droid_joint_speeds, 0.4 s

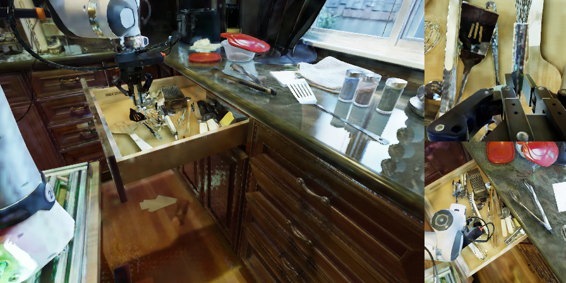R joints 26 4 30 -143 -4 149 -42, 253 403 -35, 0 2 -100, -98 -20 0, 14. Camera 220 -392 293, 31 78 -55, 93 -37 0

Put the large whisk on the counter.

[0.00, -0.22, -0.13, 0.04, 0.14, -0.24, -0.21, 1.00]
